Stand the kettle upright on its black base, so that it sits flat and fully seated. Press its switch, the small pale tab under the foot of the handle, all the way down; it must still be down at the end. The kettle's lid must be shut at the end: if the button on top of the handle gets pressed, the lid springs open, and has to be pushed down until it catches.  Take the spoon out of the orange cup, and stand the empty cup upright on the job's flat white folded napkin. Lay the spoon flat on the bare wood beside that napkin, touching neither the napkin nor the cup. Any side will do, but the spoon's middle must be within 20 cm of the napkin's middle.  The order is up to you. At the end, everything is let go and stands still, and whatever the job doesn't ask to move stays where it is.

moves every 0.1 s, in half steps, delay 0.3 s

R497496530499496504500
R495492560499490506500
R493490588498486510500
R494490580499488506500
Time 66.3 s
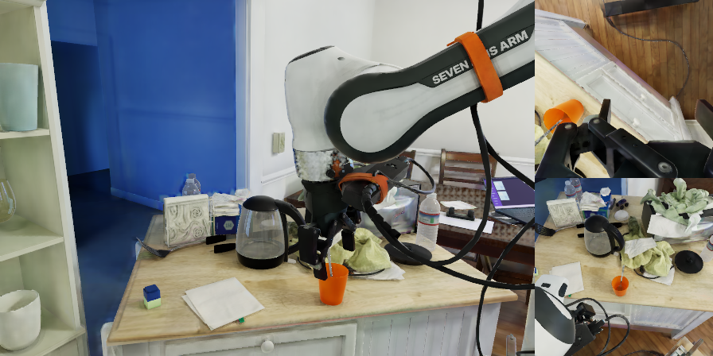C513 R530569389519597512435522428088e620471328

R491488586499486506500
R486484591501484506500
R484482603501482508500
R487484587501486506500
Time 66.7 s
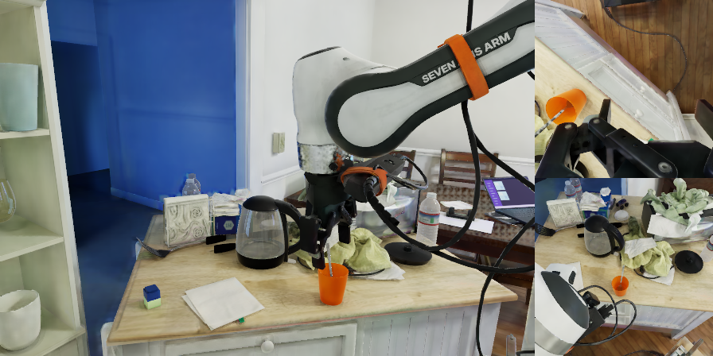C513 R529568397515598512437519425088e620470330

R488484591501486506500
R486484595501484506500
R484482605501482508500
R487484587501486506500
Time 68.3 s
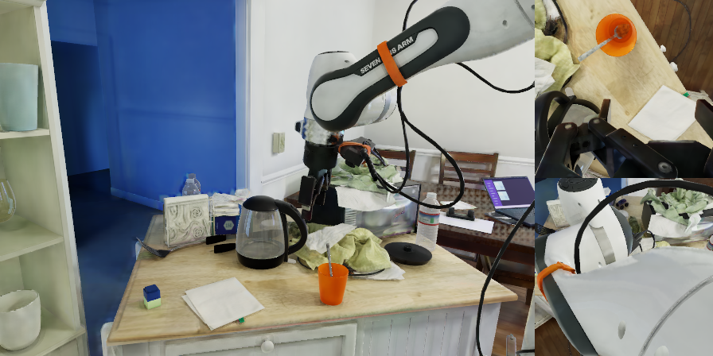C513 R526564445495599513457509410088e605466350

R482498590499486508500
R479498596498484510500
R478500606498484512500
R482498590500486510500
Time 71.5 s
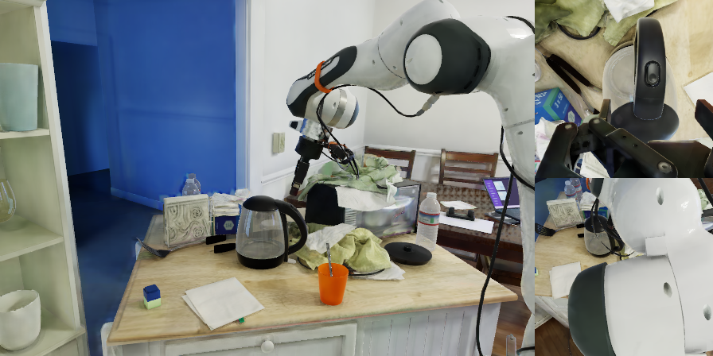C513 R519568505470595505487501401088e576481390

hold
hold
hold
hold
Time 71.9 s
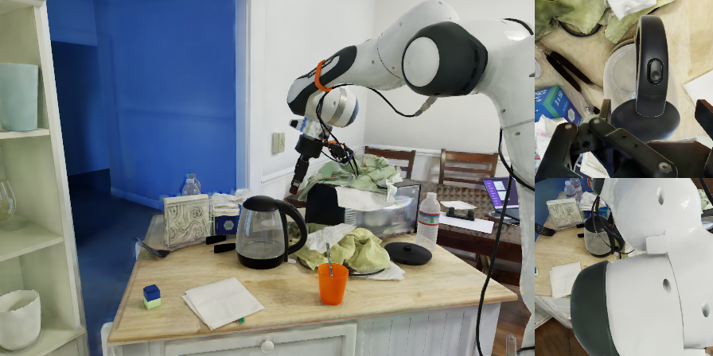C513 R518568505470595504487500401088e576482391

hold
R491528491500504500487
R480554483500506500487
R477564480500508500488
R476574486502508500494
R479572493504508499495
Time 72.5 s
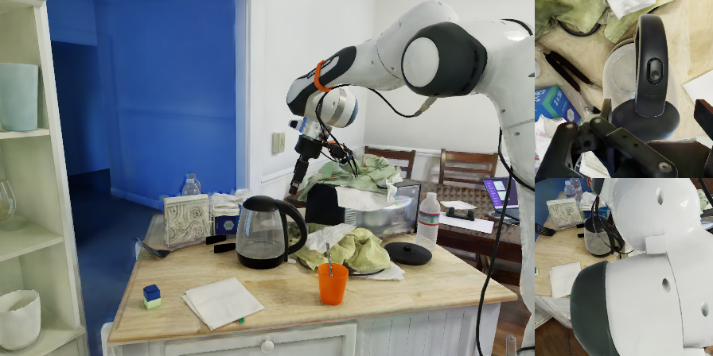C513 R517570504469595503487499401076e576482391

R482564499504508499495
R486554500504508499500
R490536500504506501500
R492528501504506501493
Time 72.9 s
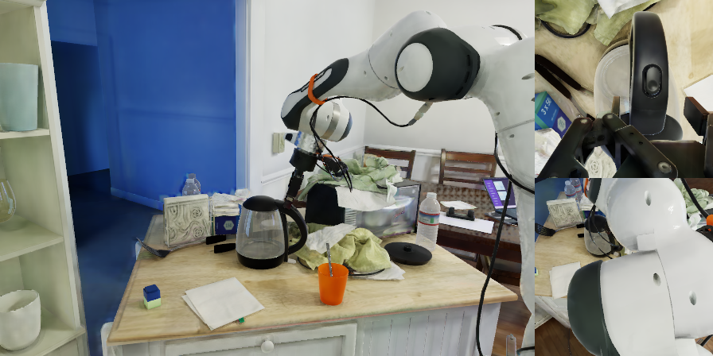C513 R514579503469595502487498401069e574484393

R492524501506506501493
R492522501506504501494
R492524501506504499500
R494526499504504499500
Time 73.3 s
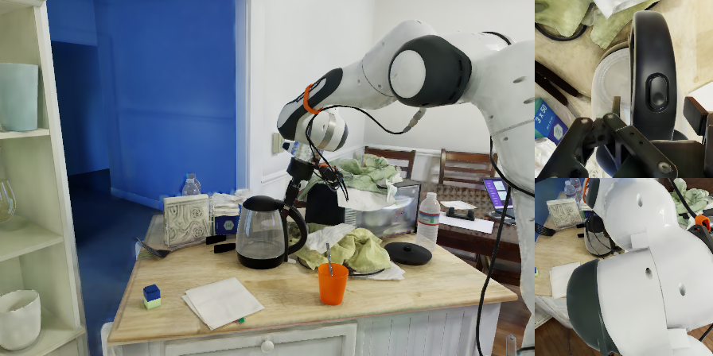C513 R512585503469595502486498401062e572486395

R494526501504504499500
R496524501504504499500
R496516501506504501500
R497510504506504501500
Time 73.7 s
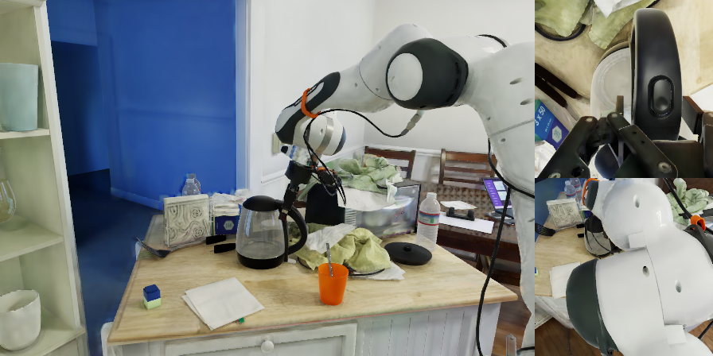C513 R511587503470595502485498401062e571487395

R498506502506504501460
R498504500506504501460
R498504500504502501460
R497508493504502499460
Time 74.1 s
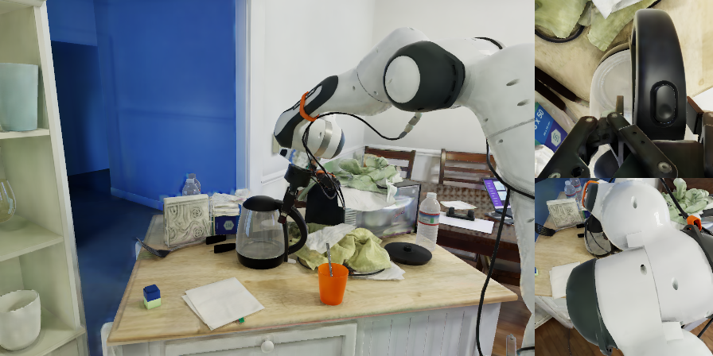C513 R511589503470595503485498401061e571488396

R497508493502502498461
R499508494502502498461
R499508494502502498461
R499508494
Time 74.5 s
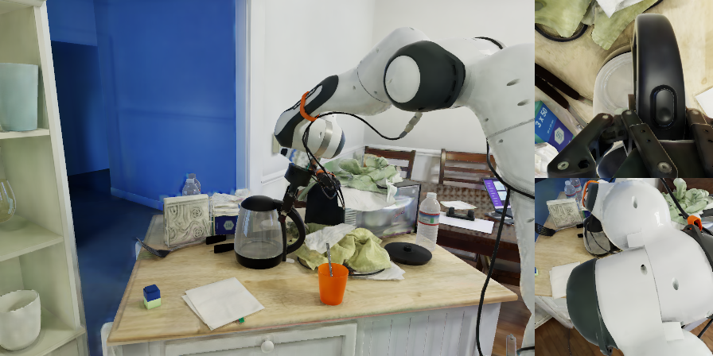C513 R511589504469595504484499401040e571487396

R499508494
R499508494
R499508494
R499508494
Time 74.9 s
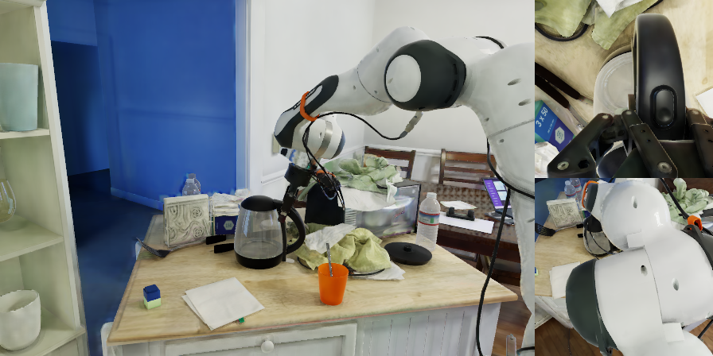C513 R511589504469595504484499401040e571487395

R499508494
R499508494
R499508494
R499508494
R499508494
R499508494
R499508494
R499508494
R499508494
R499508494
R499508494
R499508494
R499470494
R499434494
R496390497
R495348503
R499352508
R500326516
R506360515
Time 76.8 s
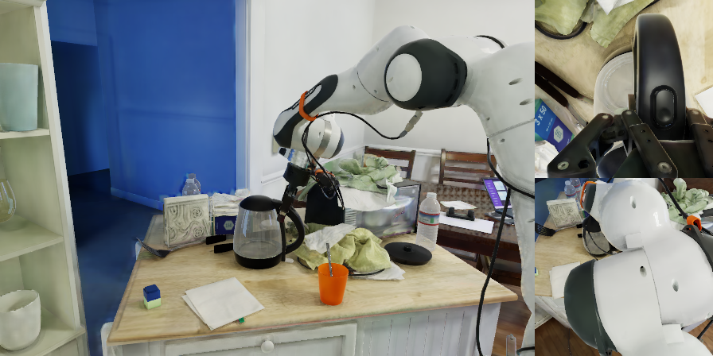C513 R510587503470595504485500401040e571487395

R505348519
R505334521
R505356519
R505338523
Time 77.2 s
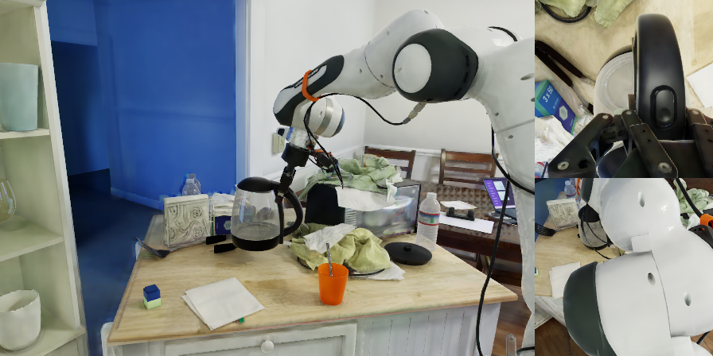C513 R508571504469595504485500401040e573484392

R509370520
R514396516
R516422515
R516440513
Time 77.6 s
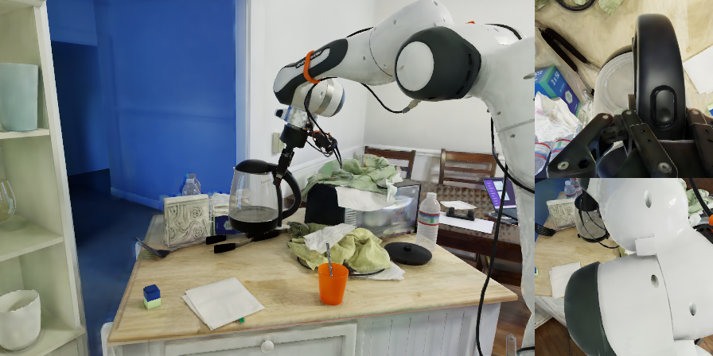C513 R507559505469595504486499401040e574483392

R517444511
R517444511
R512446512
R507456509
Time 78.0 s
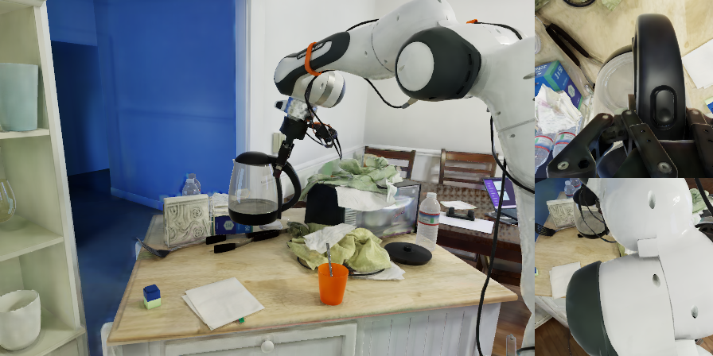C513 R507554505469595504485499401040e574483392

R501470504
R498488500
R497500495
R499506496
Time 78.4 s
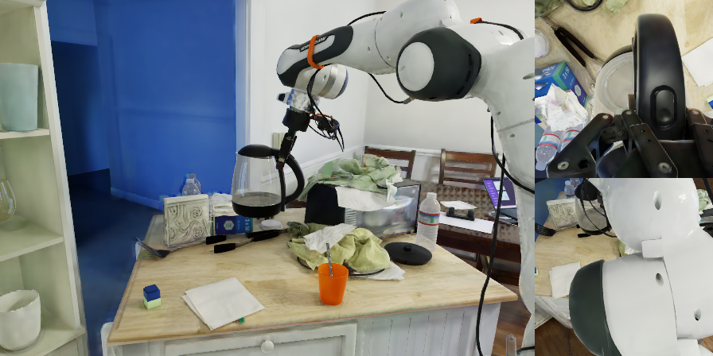C513 R509548507470595505483500401040e575483393

R499506496
R498506498
R498506498
R498506498
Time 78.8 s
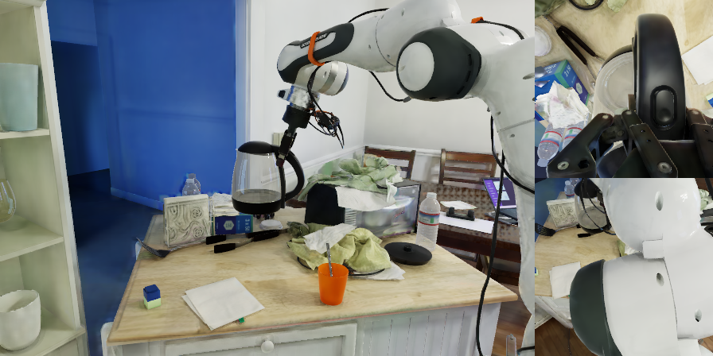C513 R509547507470595505483500401040e575483393

R498506498
R498506498
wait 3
R499496504
R499496504
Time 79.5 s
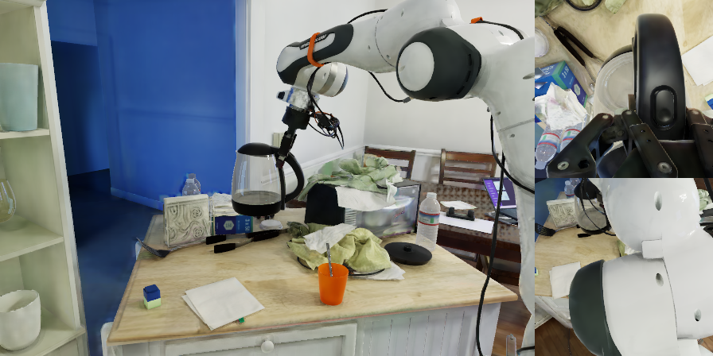C513 R509548506470595504484499401040e575483393

R499496504
hold
hold
hold
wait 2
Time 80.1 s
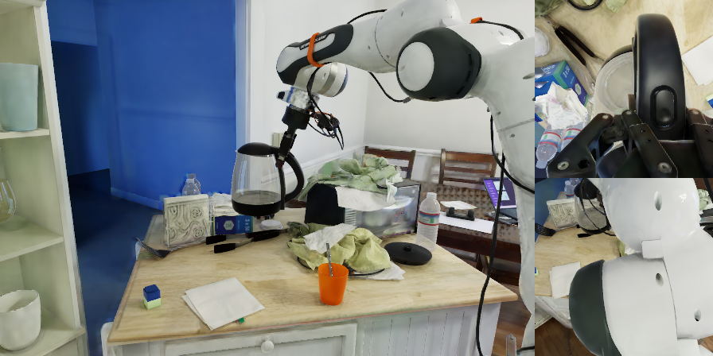C513 R509548507470595505483500401040e575483392

R522500477500508502490
R543500456500518502490
R563500435500526502490
R556498436498522502490
R562496426498524502490
R566498423498528502490
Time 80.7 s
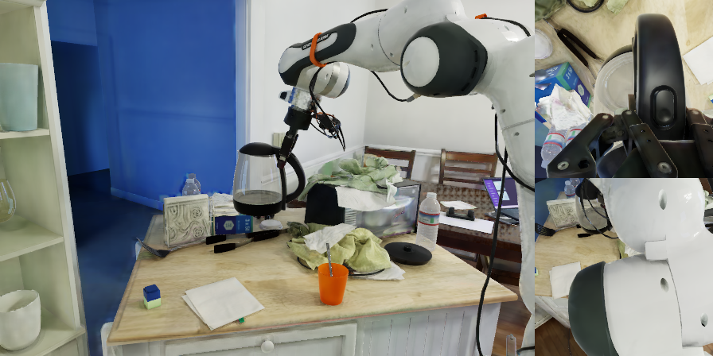C513 R512548505470595508478501403040e577480389

R573500418500532500490
R559502432500524500490
R559500428500526502490
R561498428500528502490
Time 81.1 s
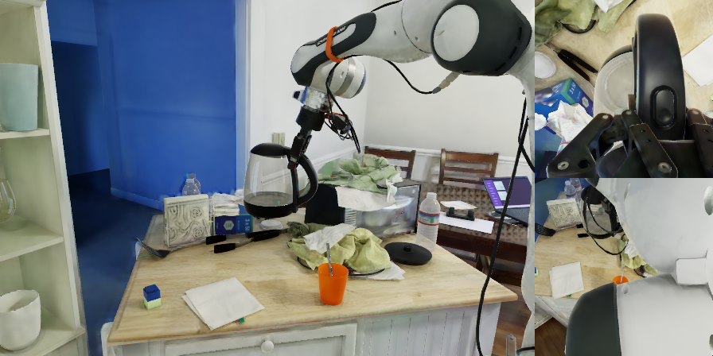C513 R520548497471595511466500406040e584473379

R570498426500532502490
R556496440500524502490
R560494438500526502490
R566494439502528502490
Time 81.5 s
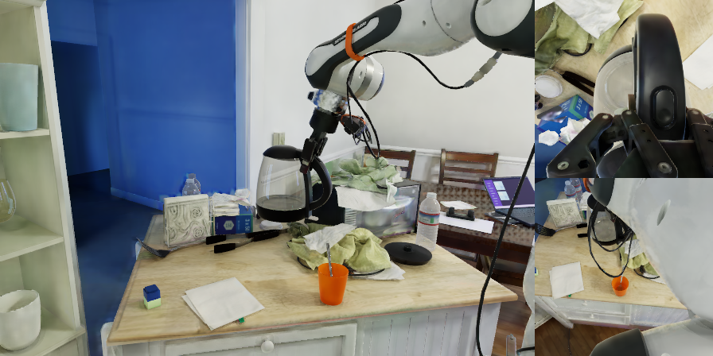C513 R529548488473595514454500411040e591469369

R572494440502532502490
R582494440502534502490
R590492441502538502490
R587492446502536502490
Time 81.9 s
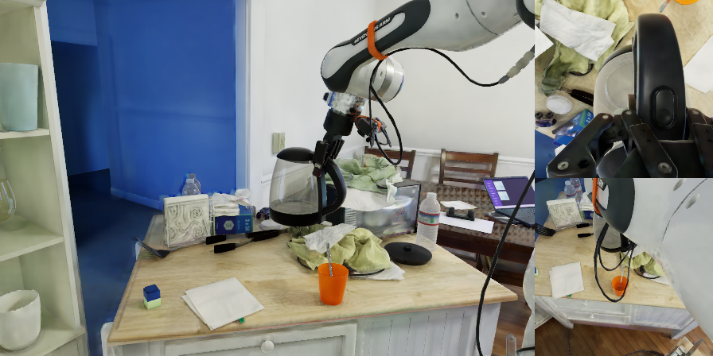C513 R537548480475595517443500418040e599467359

R588490453504538503490
R590490455504540501490
R582490464504536501490
R586490469504538501490
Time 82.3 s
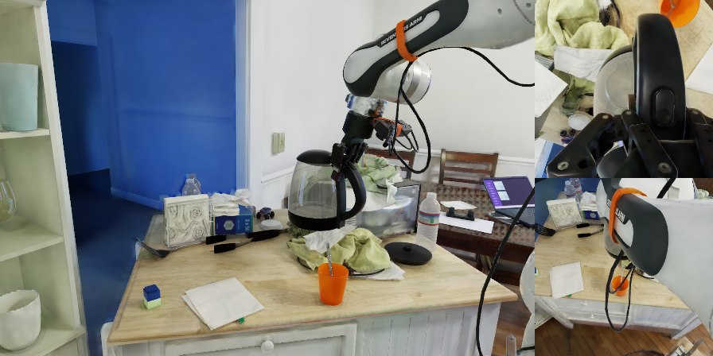C513 R550549472478595520430499429040e607466349

R591490475504540501490
R584490482504538501490
R589492487504538501490
R592492492506536501490
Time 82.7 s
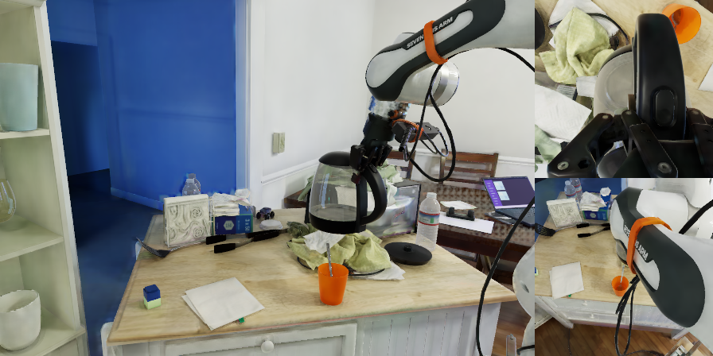C513 R562549467482595524418499443040e612467340

R598494495506538499490
R602498497504540499490
R603502501504542499490
R590504504504538499490
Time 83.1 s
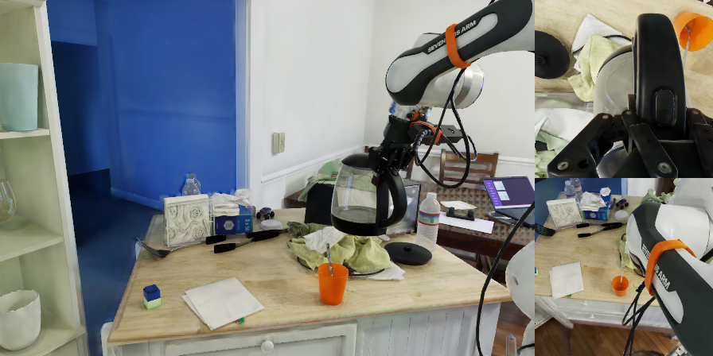C513 R575550465486595527409499458040e613468333

R587512511504536499490
R586518517504534499490
R574516517504528499490
R575526528504528499490
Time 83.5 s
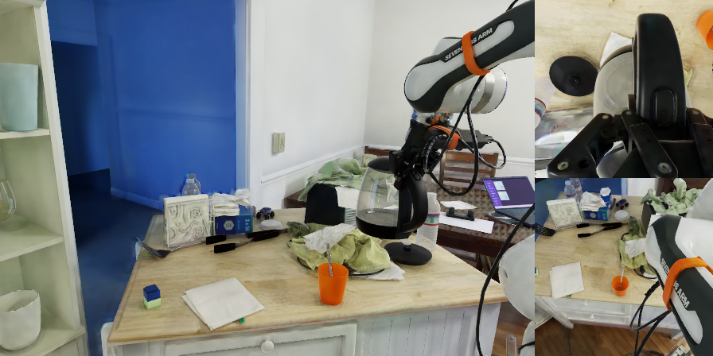C513 R589553464492595529403499476040e613469329

R575534536502528498490
R571538541502526498490
R573544554500522498490
R571548563501520496490
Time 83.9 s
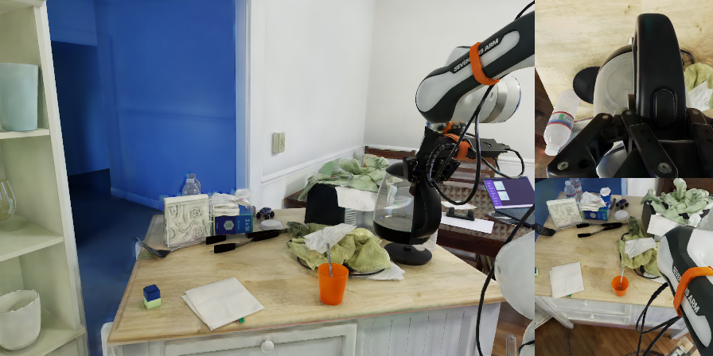C513 R599557465496595531401499490040e611469329

R565544565501518496490
R559542580501512496490
R553538593501508496490
R545526590
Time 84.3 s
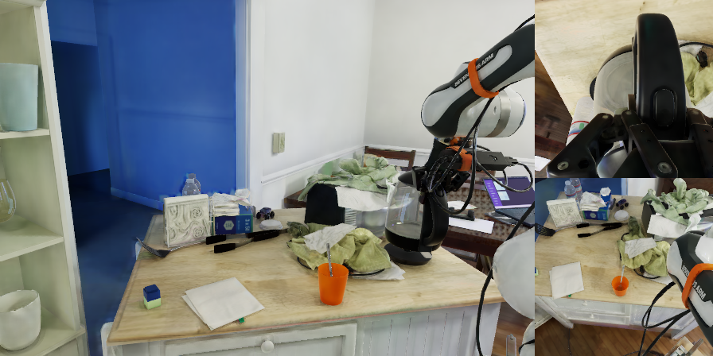C513 R608565469498595531400498500040e610467336

R536524596
R528522595
R520514582
R516510579
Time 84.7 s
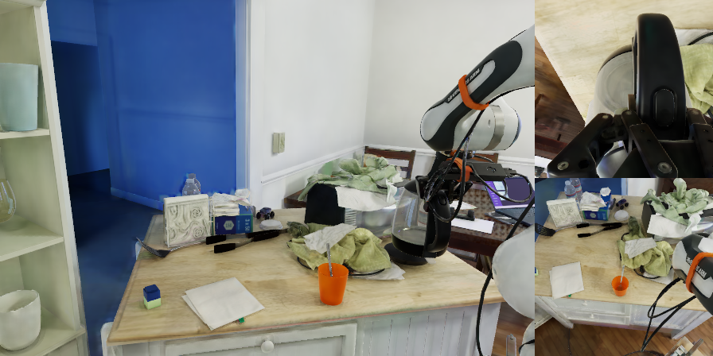C513 R613571476501595532400499504040e608466345

R513506573
R510502568
R511498562
R510496556
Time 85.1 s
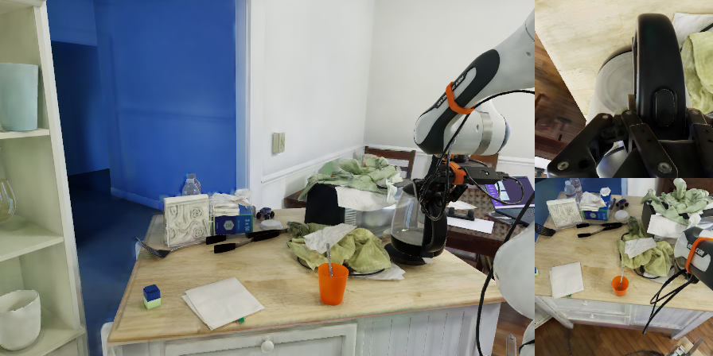C513 R615575484501595531400499504040e606466356

R508496552
R509496550
R507496548
R507496548
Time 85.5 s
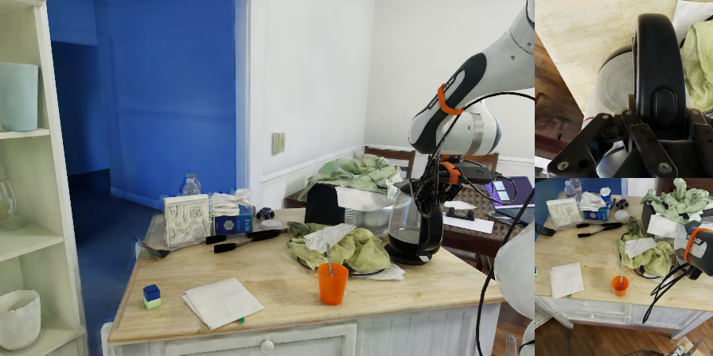C513 R615575489501595531400499504040e605467361

R508496544
R508494538
R509494532
R510494528
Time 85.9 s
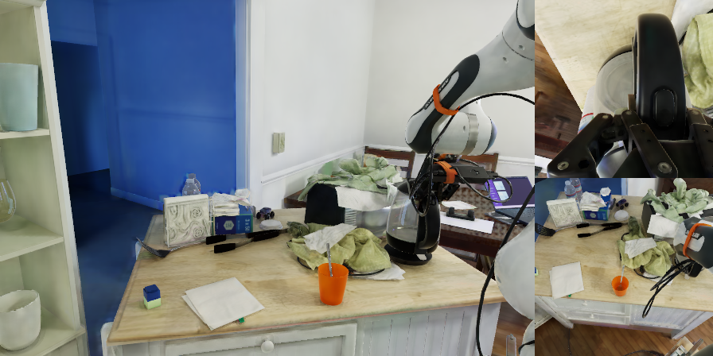C513 R614576492501595531400499504040e604467364

R510494526
R508492526
R509494524
R506496517
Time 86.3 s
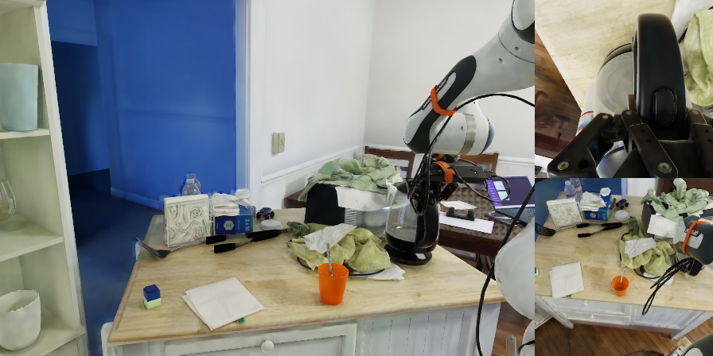C513 R614576493501595531400500504040e603467366

R503500507
hold
R503500496
R503498494
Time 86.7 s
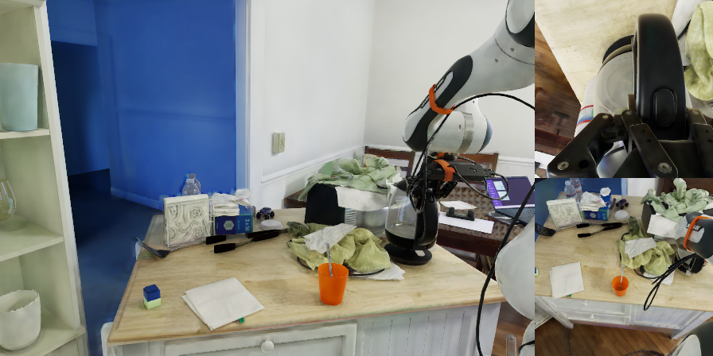C513 R615575497501595532400500503040e603468368

R503498494
R503498496
R503498496
R501500496
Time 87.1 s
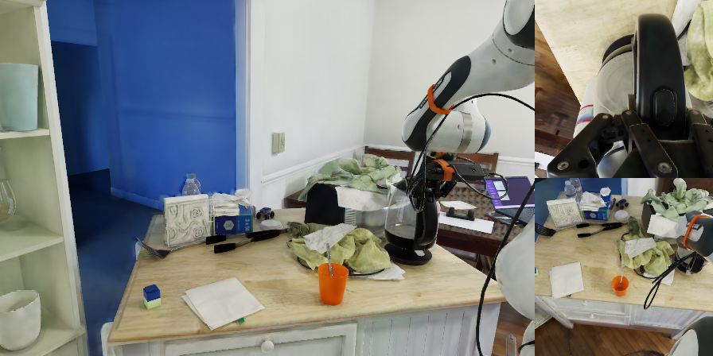C513 R615575497501595532400500503040e603468368

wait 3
R500512500
R500524502
R500534502
R500540500
R500542502
R498538502
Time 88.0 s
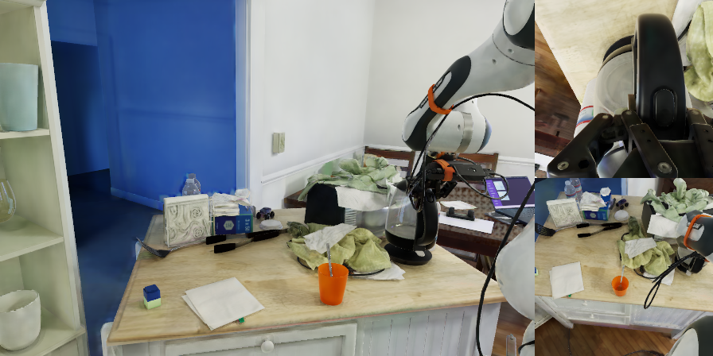C513 R615576496501595531400500503040e602468369

R495534503
R496530501
R494528501506498499490
R494528501506498499490
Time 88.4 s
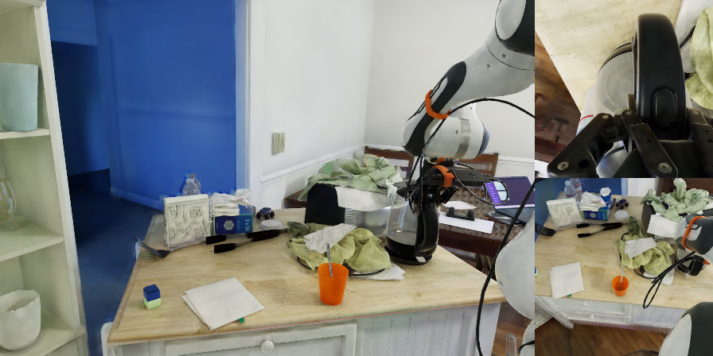C513 R616580496501596529400500503040e602469371

R494526501
R494524499
R496520499
R496518499
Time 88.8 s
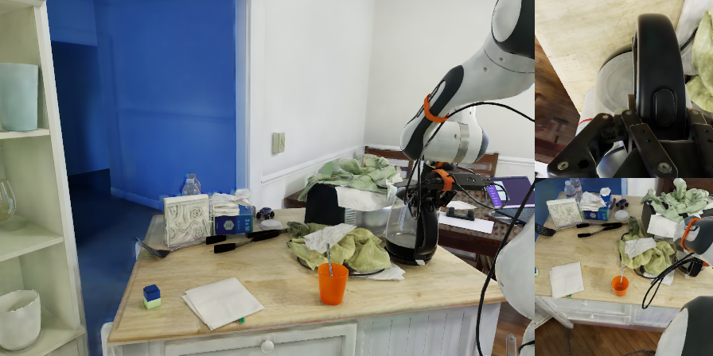C513 R616582496501595530400500503040e601469372

R496516499
R496516499
R496516497
R496514497
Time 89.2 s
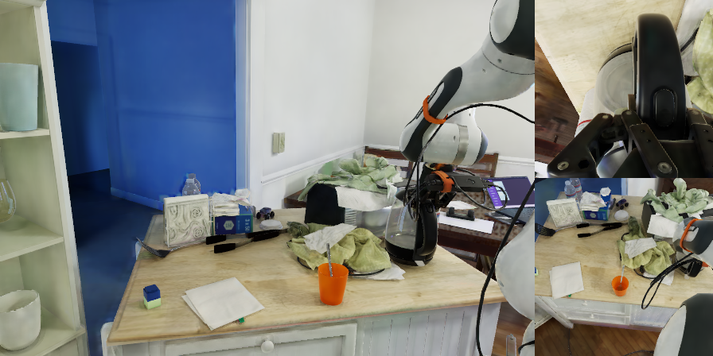C513 R616583496501595531400500503040e601469373

R498512498
R499512496
R499512496
R499512496
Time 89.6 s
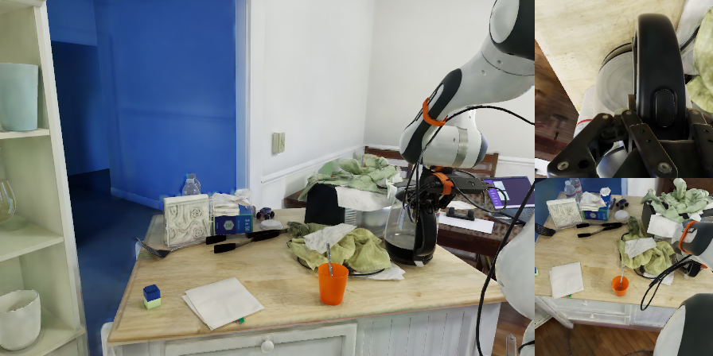C513 R616584497501595532400500503040e601469373

R499512496
R499512496
R499510496
R499510496
R499510496
R499510496498502500526
R499510496498502500526
R499510496498502500526
